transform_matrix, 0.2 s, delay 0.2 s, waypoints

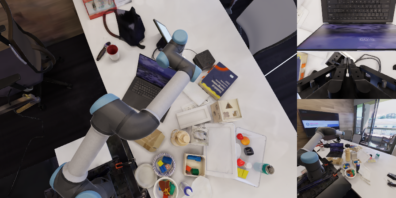R 689 528 215, 1 0 -100, -63 78 0, 1. Camera 344 134 1213, 10 23 -97, 92 -40 0
matrix: -0.780 -0.626 0.007 0.689 -0.626 0.780 0.001 0.528 -0.006 -0.004 -1.000 0.215; gripper: 0.001

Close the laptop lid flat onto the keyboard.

matrix: -0.780 -0.626 0.003 0.688 -0.626 0.780 0.000 0.528 -0.002 -0.002 -1.000 0.211; gripper: 0.000
